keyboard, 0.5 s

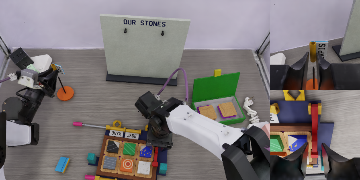R 81 815 295, 2 99 17, 99 0 -13, 26. L -283 691 520, 33 -23 91, 94 1 -34, 12. Camera 861, 0 84 54, 100 -1 0

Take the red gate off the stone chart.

R> s1 x26 L> x12
